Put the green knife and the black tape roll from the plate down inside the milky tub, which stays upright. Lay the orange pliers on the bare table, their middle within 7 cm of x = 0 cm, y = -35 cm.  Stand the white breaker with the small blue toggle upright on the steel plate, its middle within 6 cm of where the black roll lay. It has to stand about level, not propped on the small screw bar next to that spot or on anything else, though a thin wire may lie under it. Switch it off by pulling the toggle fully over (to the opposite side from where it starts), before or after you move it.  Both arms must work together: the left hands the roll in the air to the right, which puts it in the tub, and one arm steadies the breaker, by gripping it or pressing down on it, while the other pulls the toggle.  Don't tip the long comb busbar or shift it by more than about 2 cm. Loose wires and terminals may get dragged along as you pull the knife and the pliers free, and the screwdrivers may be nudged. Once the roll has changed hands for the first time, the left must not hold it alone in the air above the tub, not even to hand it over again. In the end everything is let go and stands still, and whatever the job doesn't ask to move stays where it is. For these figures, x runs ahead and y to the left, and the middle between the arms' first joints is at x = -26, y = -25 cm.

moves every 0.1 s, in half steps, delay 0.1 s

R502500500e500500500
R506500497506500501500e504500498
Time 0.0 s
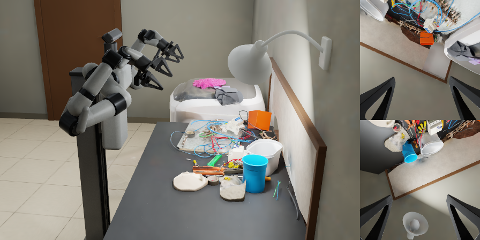C521 R484605629579561491539463585089e394637600 L499607750577563491478539589089e415635800

R511500493512502501500e506502497
R519500490518504502500e509502495
R524496485522506502500e513502494
R530498484527506503500e517502494
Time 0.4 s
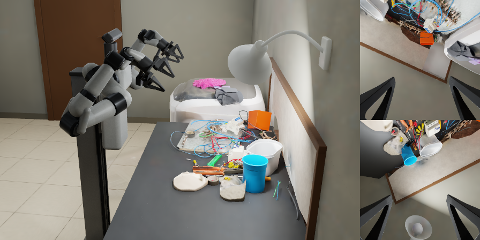C521 R487606628577563494541458581089e395637599 L499607750577563491478539589089e415635800

R534496480532508502500e519504494
R540496477536508502500e519506494
R543498475539510504500e523506493
R547502473543512505500e525508493
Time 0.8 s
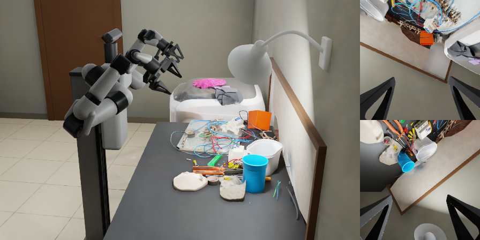C521 R494607624575566505546442567089e399638598 L499607750577563491478539589089e415635800

R553506474543512505500e527508493
R557510471545514507500e529508493
R560516475545514509500e531506492
R562520477546516511500e534506494
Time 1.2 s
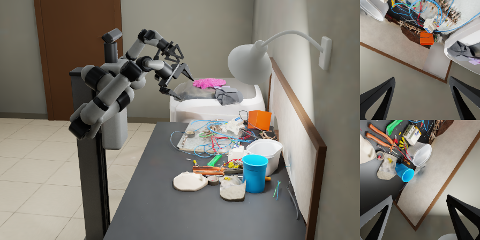C521 R505611619572567520555428542089e405640596 L499607750577563491478539589089e415635800

R564528481546516513500e536506494
R565534485544516515500e536506494
R565542491542516517500e538504496
R564548499540516520500e538504496
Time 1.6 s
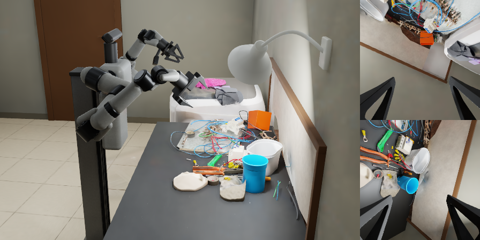C521 R518619616567566533567427511089e411641595 L499607750577563491478539589089e415635800

R563554505538518520500e538502498
R559560509535518522500e538502500
R554568518531516525500e538500500
R547570525527516527500e538498502
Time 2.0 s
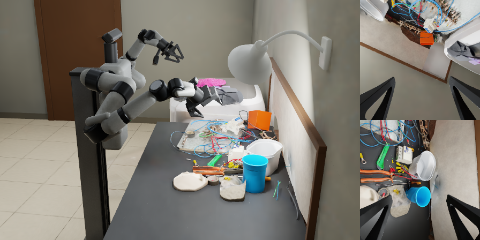C521 R530633619560567544578439485089e419642595 L499607750577563491478539589089e415635800

R540572532523514528500e538496502
R534572536519514528500e537496504
R527576539515514528500e537496504
R517574542511512529500e533494504
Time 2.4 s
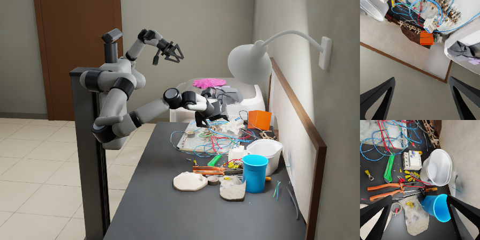C521 R537649626550571549586461468089e426642596 L499607750577563491478539589089e415635800

R509572541507512527500e531492505
R502568540503510526500e529492507
R497566541501508526500e529492507
R492560537501508524500e527492507
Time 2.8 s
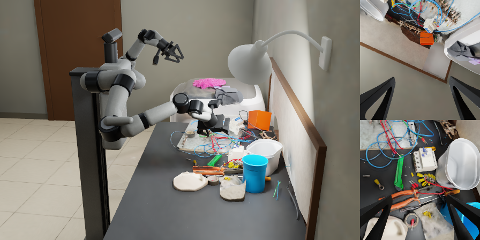C521 R537665636538578550590481461089e431641597 L499607750577563491478539589089e415635800

R489554531498508520500e523492505
R487548526496506519500e519492506
R485544524496504517500e517492504
R486536518496504515500e515492504
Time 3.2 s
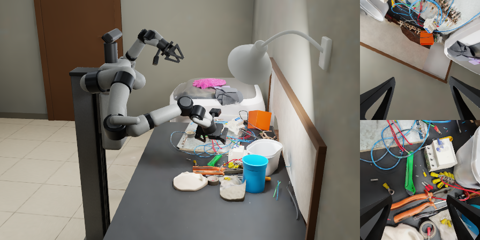C521 R534677643528583548590494458089e435640598 L499607750577563491478539589089e415635800

R489528511495504511500e512494503
R493520507495504509500e508496503
R496512502496502504500e506496501
R498504500e502498500
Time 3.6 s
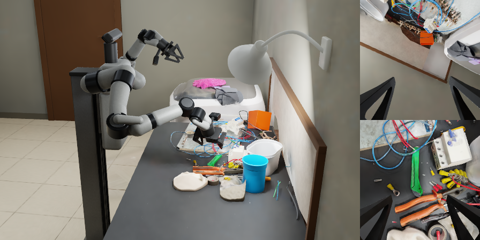C521 R532682646523586545590499456089e437639599 L499607750577563491478539589089e415635800

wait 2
R500502498
R500502498
R498502498
R498504498
hold
R498520504500502502491 L504524496505506508500
R499538510500504502491 L507548491508514515500
R501570524500506500473 L514594484515526528488
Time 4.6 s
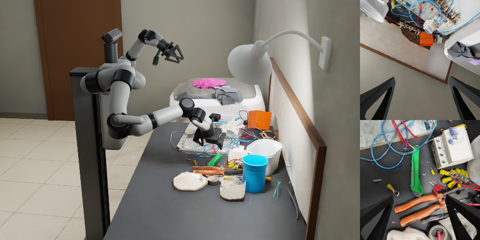C521 R532684646523587544589499455083e438640599 L499609750575565490479537591089e416635800

R498596534502506500478 L520622480520532536488
R496600535502504504481 L523638475523538542484
R501586530502502502493 L523640473523540542491
R509554523 L523642473523540542486
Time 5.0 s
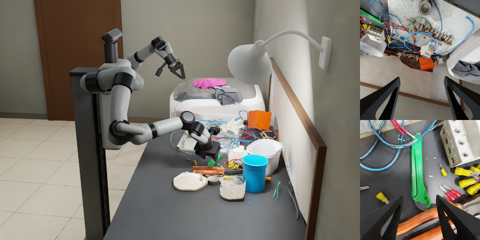C521 R532702651523587543587501451052e438648604 L503634746553583486494520598070e421631802

R510538517 L521642473523540542491
R505518511 L519638474525540541487
R501506506 L519634474525540541492
R501500506502500498460 L517618476520536536489
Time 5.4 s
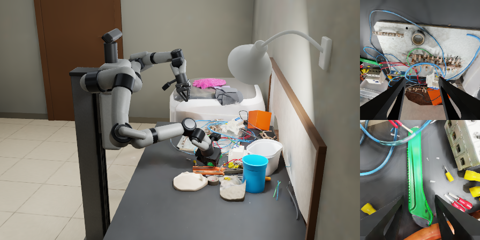C521 R533708653524587543587500451050e439652607 L508662742523597490517506598052e438620803

R500500504502500498460 L514606478518532532493e616418459
R500500504502498500464 L506580483513524525494e592426459
R498500504502498500465 L513540488513518513500
R500500502500500500466 L515508486504508504500
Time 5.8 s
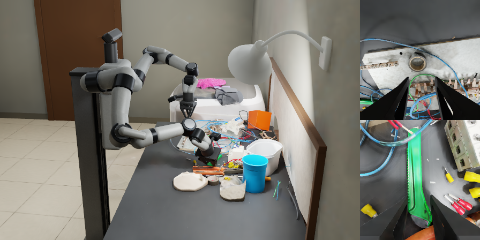C521 R533708653525587543587499451035e438652607 L509682739500600499535501594041e458609797

R498500502500500500466 L506506499
L498504500
L498504502
hold
hold
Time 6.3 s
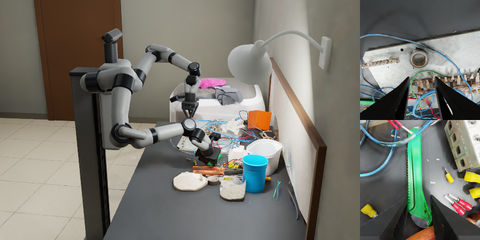C521 R533708653525587543587499451035e438652607 L511682738500600501537499593041e461606794

hold
hold
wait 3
R498494498494500505490 L502514504500500500495
R498486496489500507490 L505530506500500500495
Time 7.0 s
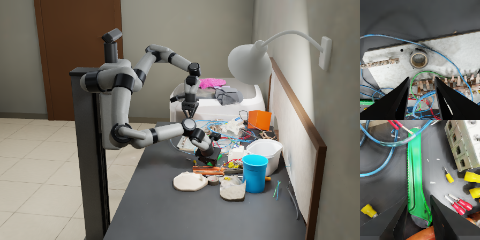C521 R533708653525587543587499451035e439652607 L511683738500600501537499593040e461607794

R495474492481500512490 L509560511500500500489
R499464488475498513490 L512580515500500500492e517514490
R497446474471498511490 L509580509500500500494e521506488
R494434460471500511490 L506564503
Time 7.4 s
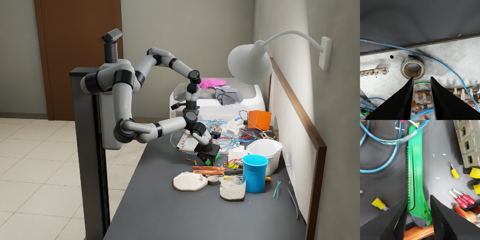C521 R530705652516594531587502451035e444645606 L512696741499600500536500593027e463611794

R488414445479500506490 L507544493
R483396438486500504490 L504540498
R493382453490500499490 L506518495e519476488
R509372469492498497490 L508502497e519460486
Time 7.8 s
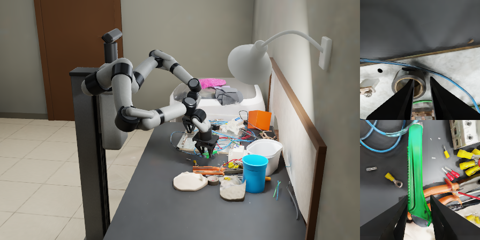C521 R526691643509598519587501452035e447631602 L512706741498600500536501593026e465613792

R553376486485482488490 L508494497502502496474
R587388490474470481490 L508494495500502496474
R617414489465462476490 L504496498500500498489e513470487
R631428497465456472490 L504496498500500498489e518460482
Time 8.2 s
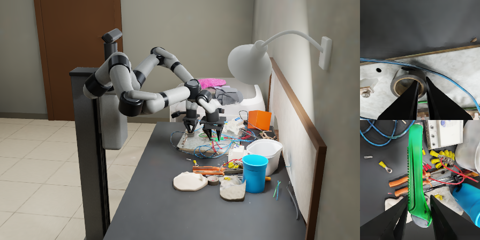C521 R537670639516598507593488465035e451617602 L512706741499600499536501593012e467608790

R633444503467456474490 L504496498502502498489
R629454502469460477490 L502498498
R621464504474468481490
R618466507478472482490 Le516462480
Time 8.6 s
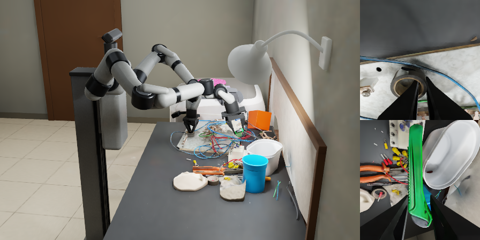C521 R563663637531595491595469497035e462614611 L512706741499600500537500593012e469604788

R610466508482476484490 Le519458476
R601466507486480483490 L502496500
R583472509490484487490
R572478510491488491490
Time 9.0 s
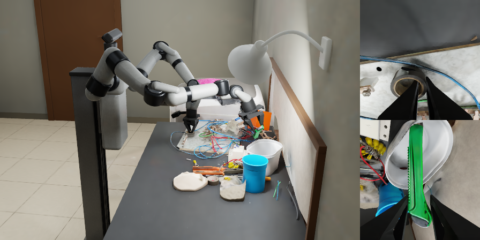C521 R582660636541590485591462516035e472614623 L512706741500600500537500593012e471600786

R551478510493492493490 Le512474481
R536478516497494492490 Le514472480
R521478512499494494490
R511478505
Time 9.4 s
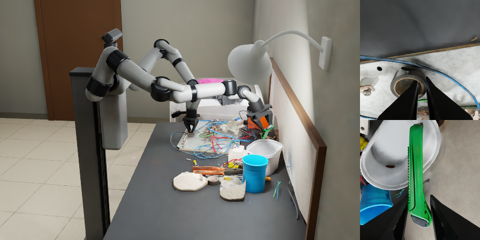C521 R591660637544588484589460522035e478612633 L513705741500600500537500593012e472597785

R506482499
R506482499
R506484499
R506482499
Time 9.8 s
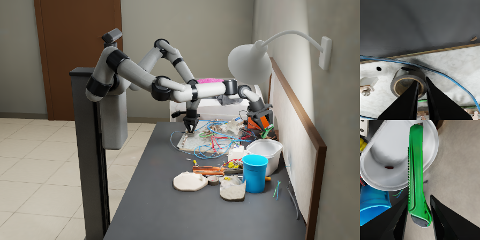C521 R591660638544588484589460523035e478612634 L512706741500600500536500593012e472597784

R506484499
R504490500
hold
hold
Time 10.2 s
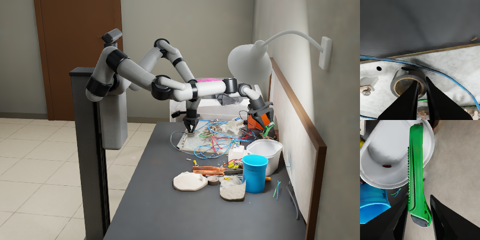C521 R592657638545588484588458523035e478611634 L512706741500600500536500593012e472596784

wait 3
R497514492 L500480500
R492526487 L500460498
R490574487 L506420485494500503490
R488620485498502502490 L511394475489498505490
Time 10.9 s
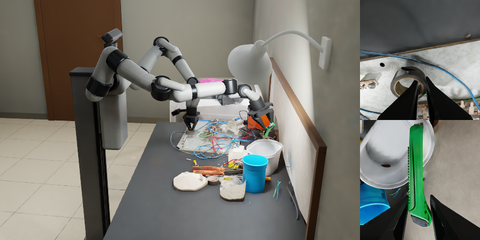C521 R592659636547587484587457523035e478613633 L513700741500600500538500593012e472593784

R487642495 L525394439475498509490
R489640505 L536406411463500512490
R496594517 L544426392458500517490
R500556518 L536448387454500521490
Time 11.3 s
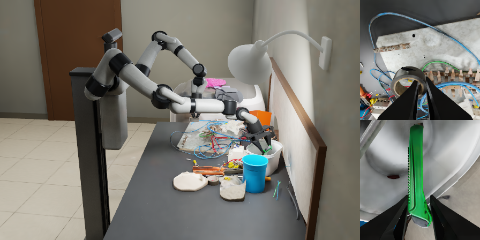C521 R590684632545588482589459522035e478622636 L519680727494598480537520591012e472587780

R504520514 L533458384454500523490e547548456
R504506514 L533456382454500523490e547558454
R501504508500500502514 L533458386454498521490
R498504504500500502510 L528462394456500521490
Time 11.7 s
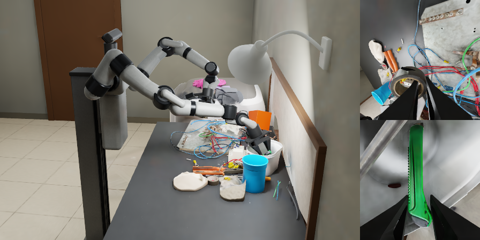C521 R590689634545587483588458522035e480623639 L527669704482585450532553579012e480594771

R499502508500498500509 L518474424470502516490
R499500506 L510482447481502510490e517550476
R498502504 L499492474491500507490e507538493
R497504494 L501502494496498504490
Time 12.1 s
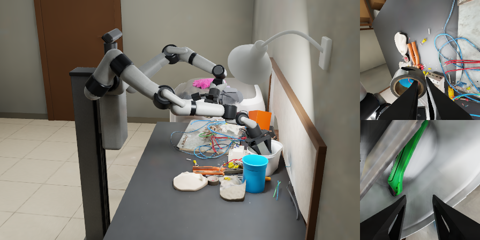C521 R591689636546587484588459523043e480623640 L531663690474572435528569566012e486601763

R497502494 L498506502
L498504502
L500502504
L500502504
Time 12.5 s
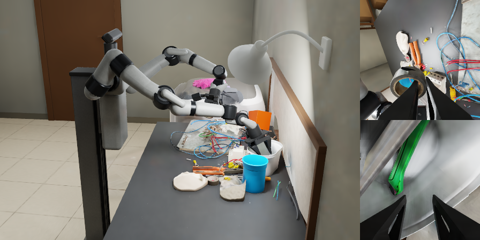C521 R590689635545587483588459523043e480623640 L531663689474571435527570566012e486603763

hold
hold
hold
hold
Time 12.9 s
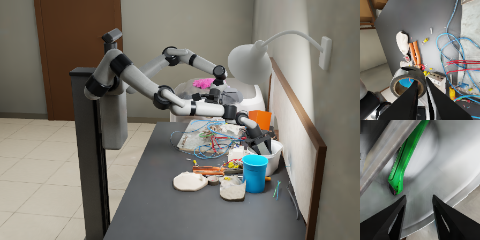C521 R590689635546587483588459523043e479623639 L531663690473571435526571566012e486604763

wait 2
R500482500
R502464500
R500426498
R498396496500500500500
R484398504504490498500
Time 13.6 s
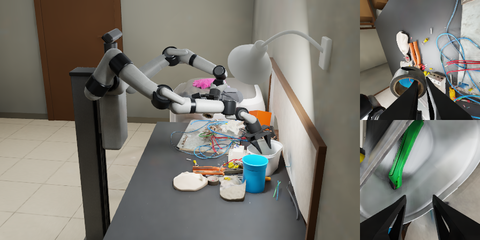C521 R590680637545588484588459523043e478621635 L531663690473571435526571566012e486604763

R470418505506486497500
R449454510506480499500
R439472515508476499500
R422474525512468499500
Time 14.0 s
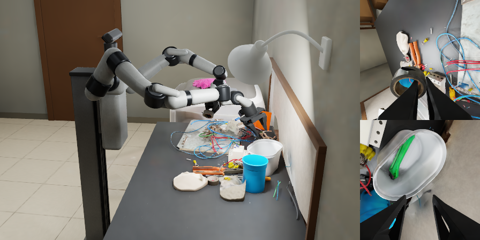C521 R583664642549587495583455532043e470616621 L531663690473571435526571566012e486604763

R413472536514462496500
R402468545515454494500
R393468550517450494500
R389464551520450496500
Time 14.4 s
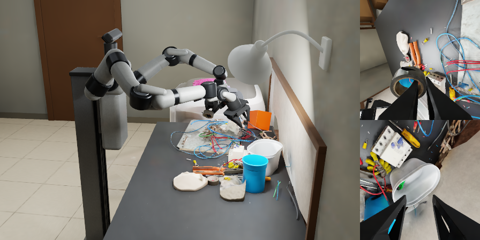C521 R565657652549585520569448550043e458613607 L531663690473571435526571566012e486604763

R389460551519450494500
R393454552521450492500
R392454556521448494500
R402464555519452494500
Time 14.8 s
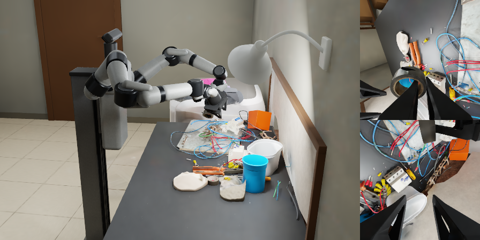C521 R542649665539578549546438563043e446608598 L531663690473571435526571566012e486604763

R412470558517456494500
R448500558511472495500
R484522556508484497500
R508542551504494498500
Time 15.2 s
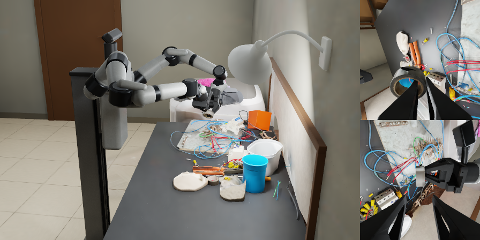C521 R527647676526572565527430566043e442608596 L531663690473571435526571566012e486604763

R516546555
R516544538
R514532531
R510516515
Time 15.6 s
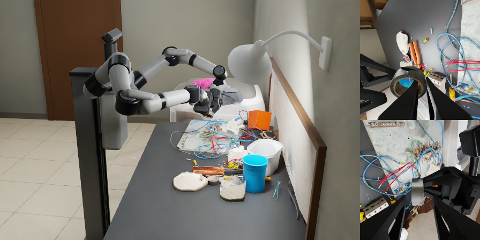C521 R529654685525570566525429566043e447616599 L531663690473571435526571566012e486604763

R507506505
R506502497498500500460
R506502497498500500460
R504502500500500500471
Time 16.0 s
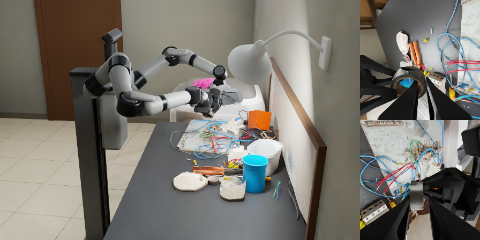C521 R529656686525570566526429566024e448618600 L531663690474571435526571566012e486604763

R502498502500500498481
R502498502500500498482
R502496502500500498482
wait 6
L500500500500500500514
L500500500500500500514
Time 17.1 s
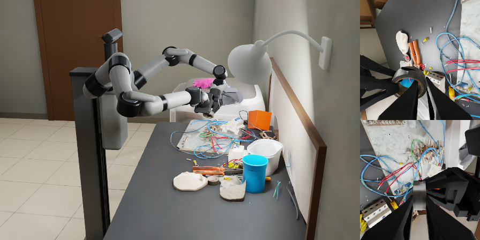C521 R529656686525571566526429566019e449618600 L532663690474571435526570566012e486604763

L500500500500500500512
hold
hold
hold
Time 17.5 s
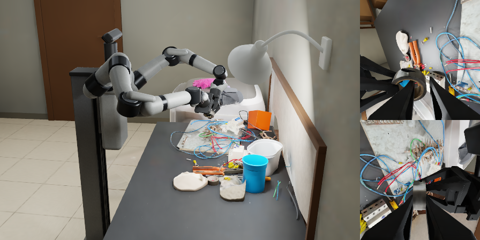C521 R530656686526571566526429566019e448618600 L532663690474571435526570566024e486604763

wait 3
R496488484 L506484513
R493474471 L511468529
R518472450498516502490 L514456553500492504500
R547476432494532505490 L516450573505486508500
R587500416491552509490 L501474584510474517500
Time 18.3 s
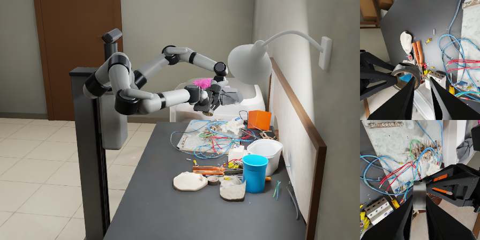C521 R530653682528571565530429564019e447615599 L532658695472569433522572566025e485601765

R607520415491562513490 L484488568509468525500e471450544
R614528423492564515490 L473498565511464529494e466444540
R611526435494562515490 L474500569511460529494
R613522433493564511490 L471500568512458531493
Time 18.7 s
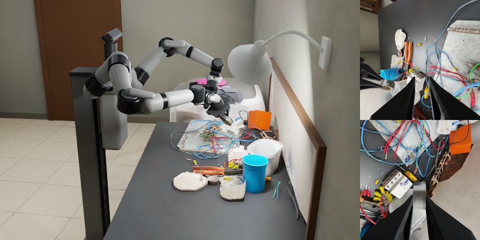C521 R551657664544578543562438548019e450616601 L528658711474569433491568573020e480592772

R615520433491564511490 L471500566512458531500
R608520438493560513490 L471500568514458533495
R603514448495556511490 L468504570514458535500e469452508
R586510460495546509490 L466506570514458537500e469460510
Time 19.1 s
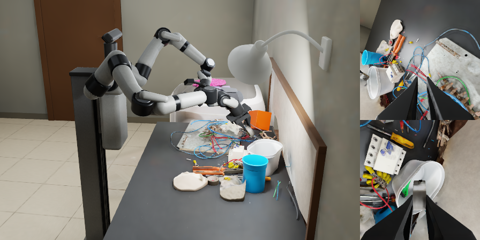C521 R574664648551585516583447518019e462620611 L521660725478568430452554569013e474579773

R575508469497538508490 L466506570512456537500
R558504479499530506490 L469506564512460533500
R545502485498524504490 L470504554513468529500e478472498
R529504493498516504490 L470504554511470529495e471480513
